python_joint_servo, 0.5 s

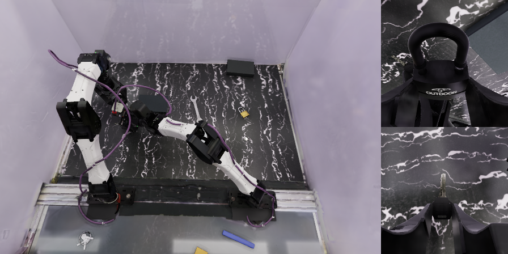R joints 57 143 112 7 -19 -12, 320 291 66, 18 90 -40, 98 -17 5, 25. L joints 3 126 122 -83 0 -45, 409 306 128, 4 -1 -100, 74 -67 4, 55. Camera -130 -46 929, 46 1 -89, 2 -100 0
right.servo_j([1.003, 2.500, 1.956, 0.117, -0.332, -0.201])
right.gripper.move(0.025)
left.servo_j([0.061, 2.191, 2.121, -1.454, 0.004, -0.779])
left.gripper.move(0.055)

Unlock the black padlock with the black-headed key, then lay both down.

right.servo_j([1.006, 2.783, 2.460, -0.257, -0.486, -0.294])
right.gripper.move(0.000)
left.servo_j([0.149, 2.400, 2.123, -1.366, 0.067, -0.694])
left.gripper.move(0.013)
